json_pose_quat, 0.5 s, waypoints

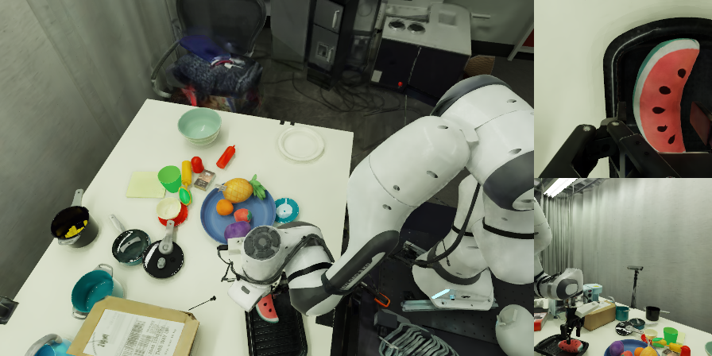R 482 202 64, 2 -1 -100, -93 -37 -1, 62. Camera 403 452 975, 15 -57 -81, -97 -25 0
{"arm": {"position": [0.482, 0.202, 0.064], "rotation": [0.003, -0.828, 0.560, -0.009], "gripper": 0.062}}

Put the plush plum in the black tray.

{"arm": {"position": [0.515, 0.156, 0.129], "rotation": [-0.024, -0.751, 0.660, 0.021], "gripper": 0.088}}
